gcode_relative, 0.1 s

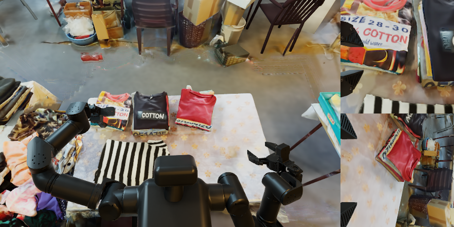R 263 -447 253, 76 31 -58, 37 -93 -1, 108. L 513 385 155, 34 -4 -94, -94 3 -34, 44. Camera -132 26 1276, 52 -3 -86, -5 -100 1

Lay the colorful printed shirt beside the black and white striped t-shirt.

T2 G91 G1 X4.5 Y0.9 Z-2.4 A1.8 B0.7 C-1.2 S39.7
